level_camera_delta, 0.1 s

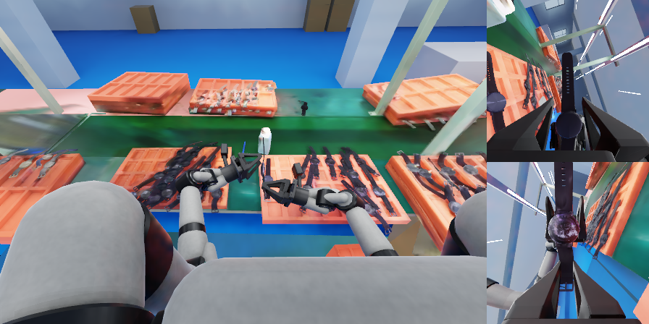R 64 518 392, -95 -9 29, 0 96 29, 19. L 45 487 484, 89 -13 43, 0 -95 -30, 48. Base. Camera 683, -1 72 70, 100 2 0

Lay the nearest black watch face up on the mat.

R500500500500500500486 L513500500500500500485
